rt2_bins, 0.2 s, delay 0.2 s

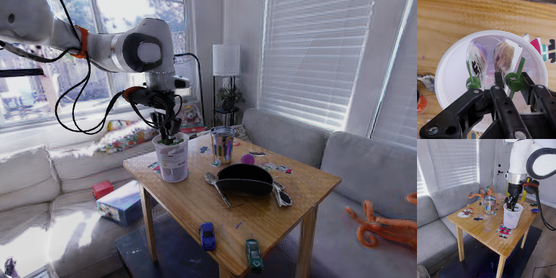R 489 101 125, 0 -1 -100, -3 100 -1, 26. Camera 133 -456 400, 64 66 -39, 71 -71 -2

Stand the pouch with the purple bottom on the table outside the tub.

0 127 128 128 128 128 128 255
